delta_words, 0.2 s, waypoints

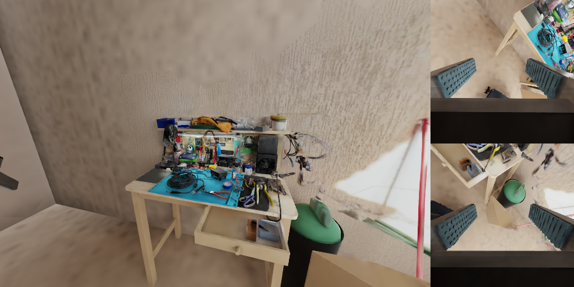R 495 184 255, -1 82 57, 81 -33 48, 84. L -497 189 262, -1 83 55, 81 -32 49, 83. Base. Head 0 15. Camera 491, 0 26 97, 100 1 0

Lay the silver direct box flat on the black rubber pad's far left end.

R right 0 L right 0 B510499510
